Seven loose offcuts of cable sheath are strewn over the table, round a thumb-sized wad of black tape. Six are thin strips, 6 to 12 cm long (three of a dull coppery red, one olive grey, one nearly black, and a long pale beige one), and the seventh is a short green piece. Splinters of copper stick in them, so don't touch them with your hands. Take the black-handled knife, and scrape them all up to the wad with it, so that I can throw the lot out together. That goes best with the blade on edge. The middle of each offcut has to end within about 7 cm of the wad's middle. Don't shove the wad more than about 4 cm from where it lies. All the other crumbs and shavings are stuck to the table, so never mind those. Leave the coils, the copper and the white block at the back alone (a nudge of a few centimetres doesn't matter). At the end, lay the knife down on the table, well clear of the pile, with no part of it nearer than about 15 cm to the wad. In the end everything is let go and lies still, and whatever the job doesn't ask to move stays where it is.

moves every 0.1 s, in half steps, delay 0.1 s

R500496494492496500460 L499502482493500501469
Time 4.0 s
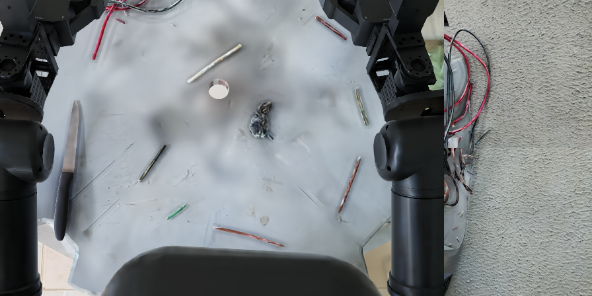C578 R555678363484526595599503516094e571674222 L447680362515528595599498485095e435675220

R500494492484492498460 L499504462484498501469
R506476492482488498460e557484539 L495502443480498502474
R504478487476484498469e565478554 L496502432477498502487e464494482
R510478493485490495485 L497500450483498503500e459494489
R504478493483490497493 L494500450482498504500
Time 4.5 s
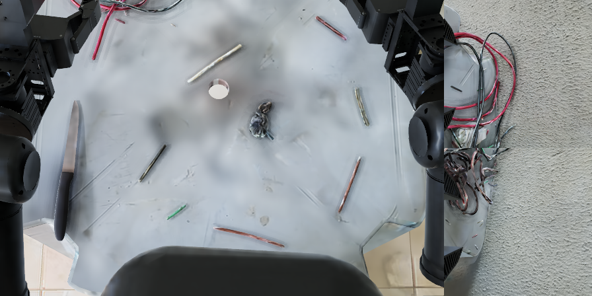C578 R555677360475542587597506525048e579671230 L447682350513543589599496487065e432675217

R500484486473486498500 L497506436476498501500
R507472496484490498500 L498494455484498501500
R506476494484490498500e537468553 L497494453484498501500e498500510
R503486486473486498500e541456566 L498500438477498502500e507500516
R513482496483490497500 L491496456484498504500
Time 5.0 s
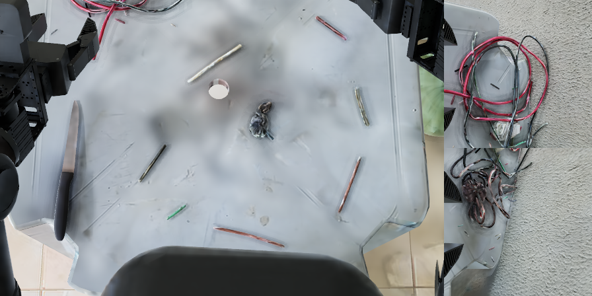C578 R554674356466560573593512534044e587664242 L446685335511561579599496489065e430674218

R507480496482490498500 L497494456484498501500
R505490485473486498500 L487506438476496504500
R517486492477490497500e583416545 L483508439476496504500e422476511
R519486490476490495500e571408545 L480504425472494502500e425474511
R513490488470486495500 L478506413466494502500e401460498
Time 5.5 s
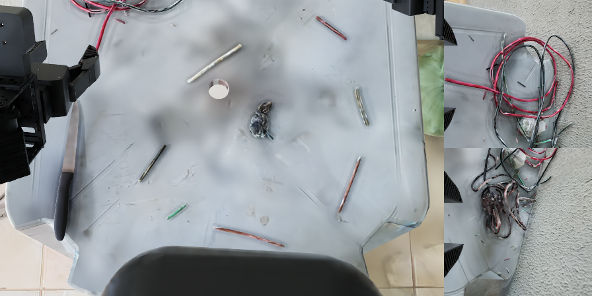C578 R554670353459572556589518542044e601649255 L447685325509570570599496490065e421671221

R511492495479490495500 L482508426470496504500e403456494
R511490495482492495500 L483516419466496505500e397446488
R505490485473486498500 L492518422469498505500
R510490493480490497500e521420530 L498512446480500502500
R511490492480492494500 L498510446480500502500e424432493
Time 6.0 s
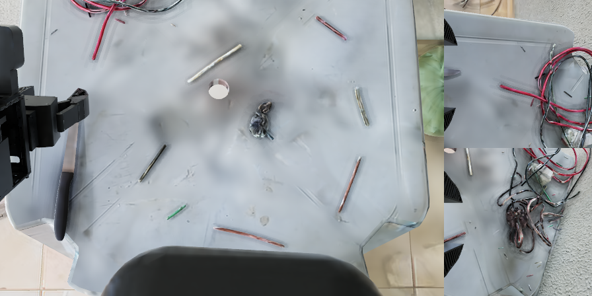C578 R555668349455582534584526548044e610627265 L444686308506585552600496495065e399659219

R506490483473486495500 L498510432474498502500e412412498
R510488493480490497500 L498508446482500504500
R513488493482492495500 L500508445482500504500
R507490485475486497500 L498508432474498502500e448426506
R510488493482490495500 L497506448480500502500e456430509
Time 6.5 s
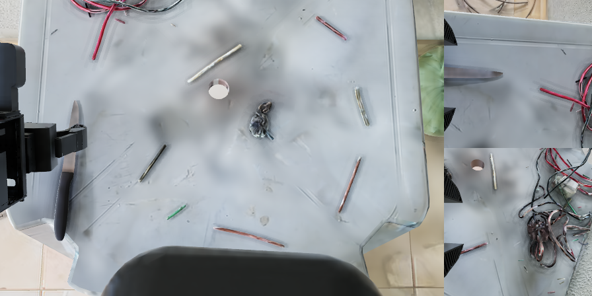C578 R555665345453588511579536550044e609609273 L443688293503594535600497498065e384644219

R507490490480490494500 L497508445482500504500
R507490485473486495500 L498508432474498502500
R503488492482490495500 L501508446480500502500e474444511
R507490490480490494500 L495512449482500504500e477446511
R509488486475486497500e441442529 L497516439477500502500
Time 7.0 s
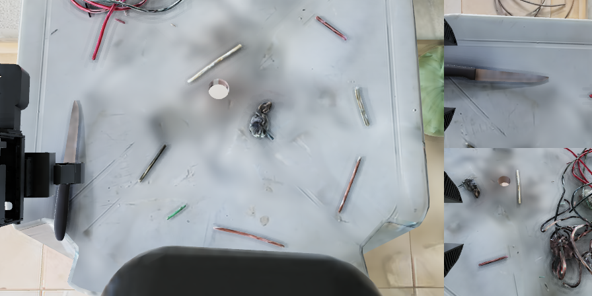C578 R556662342454588488574545551044e600595280 L443690279501599517600499499065e376630221

R507492490482488495500e452454522 L499514456484500501500
R521494496485494493500 L499522470490500501500e491470505
R510492493485492495500 L501530472492500500500e490468510
R504494493485492495500 L498528474493500501500
R507494496487494496500 L499522479493500501500
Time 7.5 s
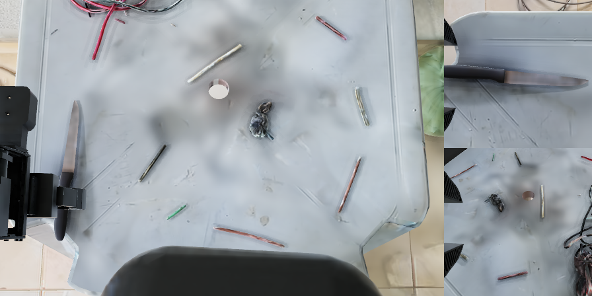C578 R556659338458585468569553550044e588587285 L442695270500600505600500500065e374622222

R507498499493496496500 L500516486
R504498499496498499500 L502514490e496484510
R503496497494498500500e477486505 L502514490497500500500e494480511
R503496497493496498500e473486507 L497512491
R511496500496496496500 L499514493497500500500
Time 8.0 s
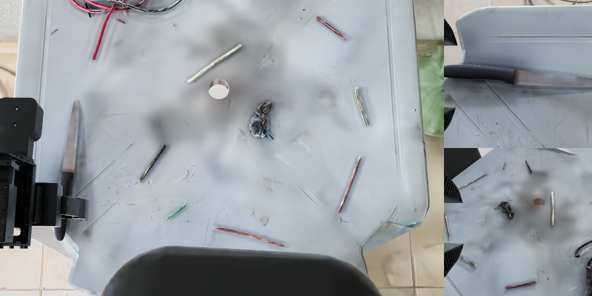C578 R556658337460582460567557548044e582586287 L443699266500600502600500500065e373621223

R507498499496498499500 L497514491
R501498499496498499500 L500512492
L502508493
L500504497
hold
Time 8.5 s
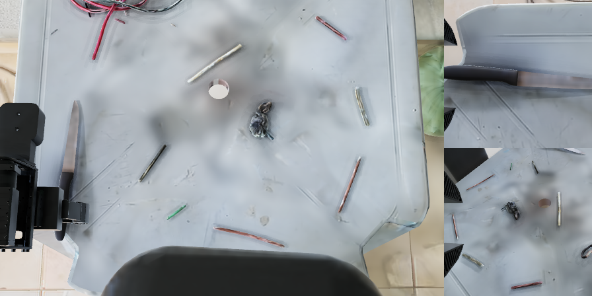C578 R557657336462581456567557548044e579585288 L442701265500600501600500500065e373621222

hold
L500508500497500500478
L499514499497502500478
L500512500499502499483
L499512501500502500493
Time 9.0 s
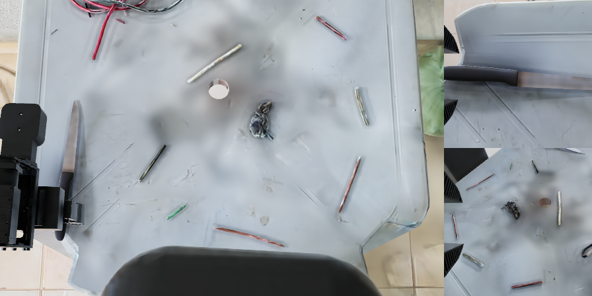C578 R557658337462581456567557548044e579586288 L442703265500600500600500499047e374623222

L497514500e498494507
L499512499e497490508
L496510501500502500500
L497512503
L496512501500502500500
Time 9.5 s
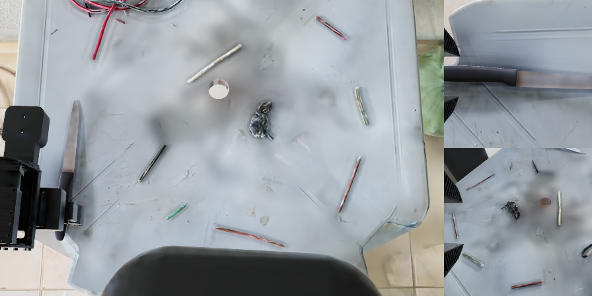C578 R557658336462581456567557548044e579586288 L442706265500600500600500497043e374623223

L500512500
L501514499
L501514499
L500512497
L500512497
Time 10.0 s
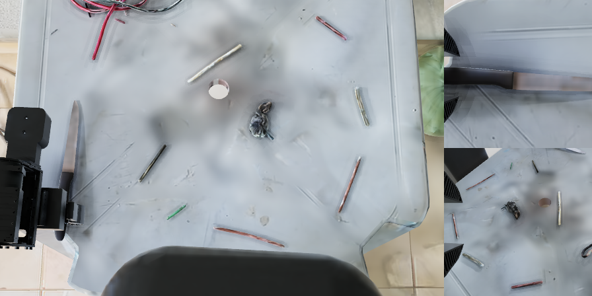C578 R557658336462581456567557548044e579586288 L441709266500600500600500497043e374624223

L503514497
L503512497
L500512497e500496508
L500512497e500494508
L496510501
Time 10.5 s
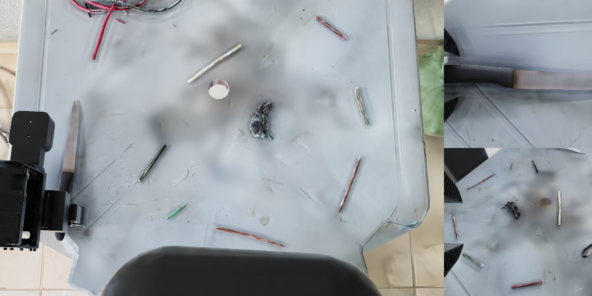C578 R557658336462581456567557548044e579586288 L442712265501600500600499497043e375625223

L499510501
L500500500
hold
L500498500
hold
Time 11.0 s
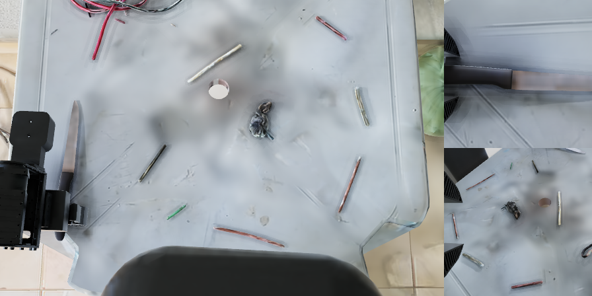C578 R557658336462581456567557548044e579586288 L441712265500600500600500497043e375625224

hold
hold
L500496500500502500488
L500494500500502500488
L499496499500502500460
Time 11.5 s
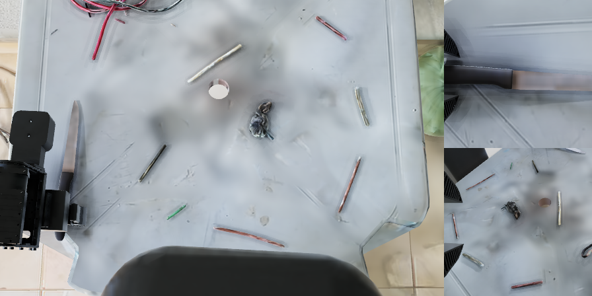C578 R557658336462581456567557548044e579586288 L442712265500600500600500496037e375625224

L500498500500500500465
L499500501501500501477
L499500501501500501480
L500500500500500500480
L500500500500500500480
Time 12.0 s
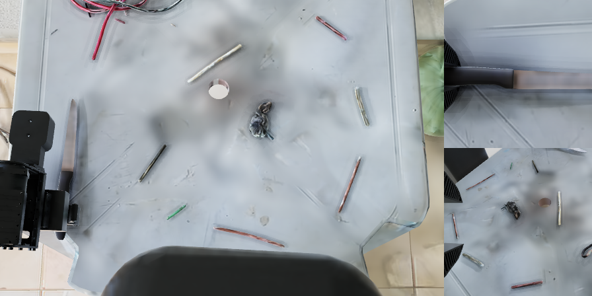C578 R557658336462581456567557548044e579586288 L441711265500600500600500496020e374624224

R486506494500502503500 L503480500
R471512487500504503500 L504462501
R452520476500506506500 L515446516503498494490
R443524472501508510500 L528440523503494492490
R462514481500506508500e507492496 L518460519504496496490
R466510482500504506500e503492497 L533482526506494489490
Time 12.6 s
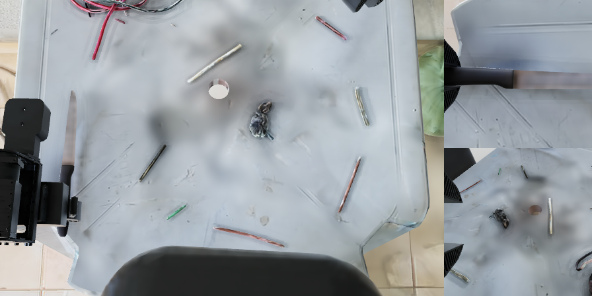C578 R548662332456580459567560544044e582586287 L445701267503600500600497498020e374621225

R465516484503506500500 L553488532506488480490
R459512481500506506500 L550488532505488482490e505510511
R458516479500506508500 L550488532505488482490e507512513
R455518479501508507500 L559488538506486477490
R459516478500506506500e510502496 L553492532506486480490
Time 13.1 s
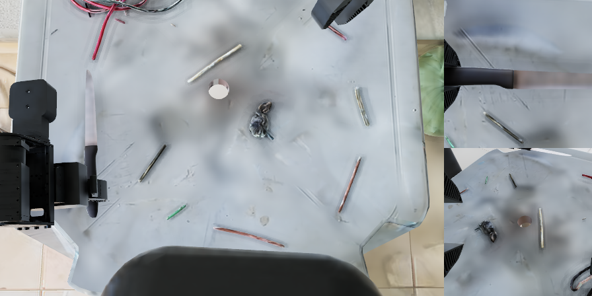C578 R538667328451579463567561541044e585588287 L458698274519598505598480508020e375625227

R458514479501504507500e509496497 L552492533505486482490
R464520482501506504500 L560490536505486479490
R465516481500506506500 L553490535506486480490
R462518481500506506500 L552490533506486480490
R457518478501506507500 L559490535506486477490
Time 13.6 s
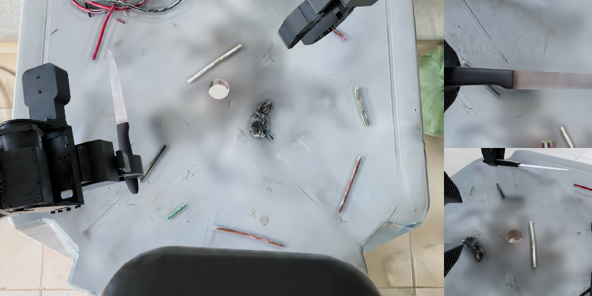C578 R527672323445576467566565538044e588590286 L472696283535593513591463518020e379634228

R462516478500506506500e514500495 L553492532505488479490
R462518478500506506500e511500495 L552492531503486480490
R461520479503506503500 L559492535505484479490
R464518477501506504500 L555492528503488480490
R466518477500504506500 L549494525503488483490
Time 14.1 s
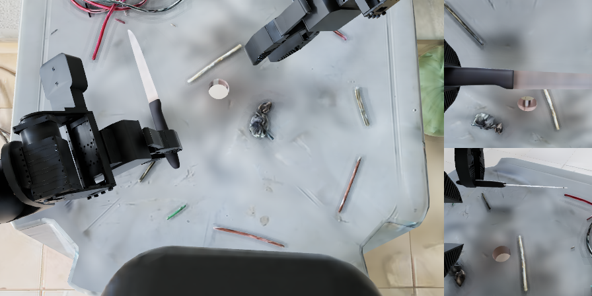C578 R516676319439574472565567535044e591592284 L487693291550583523579445527020e385643229

R469516480499504504500 L545494526503488483490
R472514483500504503500 L542496521502492484490
R479512487500504503500 L529498519503492489490
R486508488 L522496515503494492490
R489506488500502503500 L520498509502496493490
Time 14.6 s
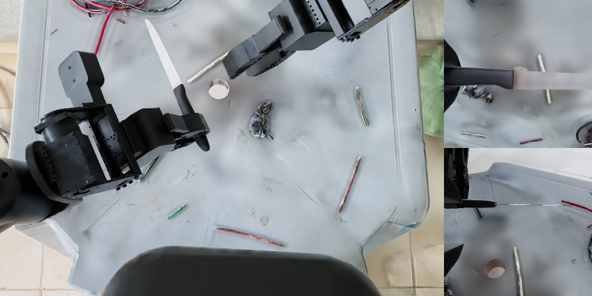C578 R508680315435572475564569532044e593595284 L497691297558575530569434531020e391651229

R489504491 L517498509500496494490
R492504491 L514500509500496494490
R489502494 L513498510501496496490
R487504493500502500500 L513500507501496496490
R489504491e507512496 L514498506500496494490
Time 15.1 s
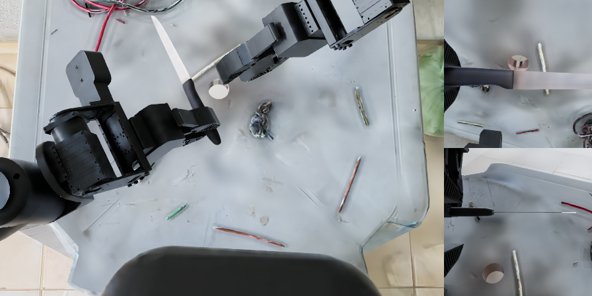C578 R506681314434571476564570531044e594596284 L500691299561572533564431533020e394654229

R492502491500502503500 L511500506
R496498496 L507500504
hold
hold
hold
